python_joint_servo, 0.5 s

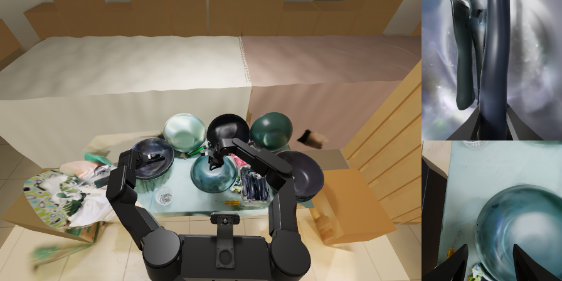R joints -80 11 82 -60 -85 50 68, 491 58 229, -13 43 -89, 99 15 -8, 47. L joints 69 -44 -66 32 -2 -60 -7, 583 508 104, 38 0 -92, -87 -34 -36, 21. Camera -107 37 1171, 64 2 -77, 2 -100 -1
right.servo_j([-1.391, 0.188, 1.436, -1.046, -1.482, 0.867, 1.191])
right.gripper.move(0.047)
left.servo_j([1.209, -0.765, -1.150, 0.555, -0.028, -1.049, -0.122])
left.gripper.move(0.021)

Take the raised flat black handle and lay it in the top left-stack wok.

right.servo_j([-1.417, 0.202, 1.473, -1.053, -1.501, 0.867, 1.185])
right.gripper.move(0.048)
left.servo_j([1.196, -0.726, -1.190, 0.471, -0.074, -1.018, -0.042])
left.gripper.move(0.000)
